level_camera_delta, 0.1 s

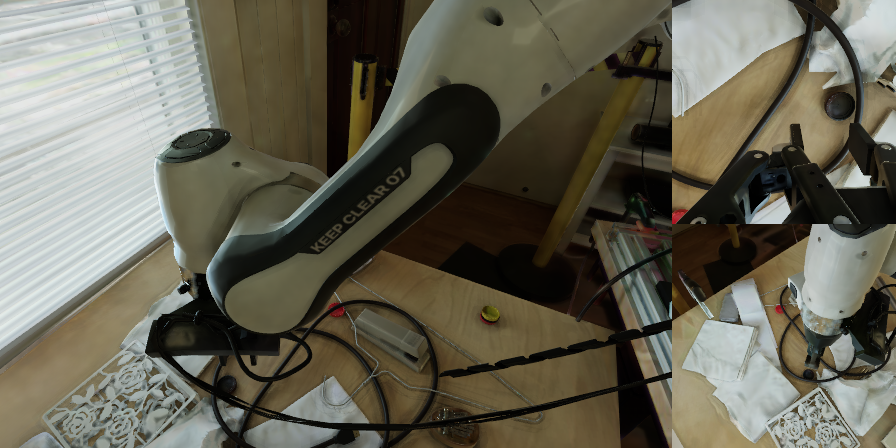R -137 517 314, -2 100 -2, -100 -2 -5, 40. Camera 600, 1 64 77, 100 -1 0

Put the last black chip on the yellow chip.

R484503500503503498501
